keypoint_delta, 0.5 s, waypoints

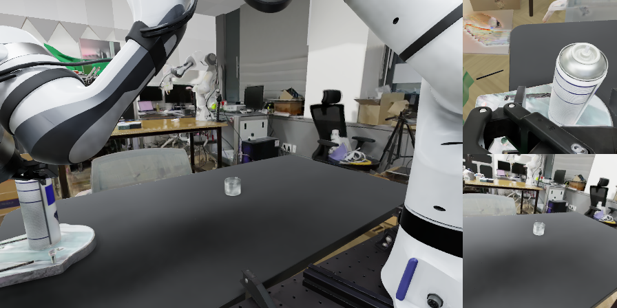R -421 172 448, -41 57 71, 87 2 48, 88. Camera 358, 0 24 97, 100 0 0

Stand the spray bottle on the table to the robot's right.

R511498500503503504514498503
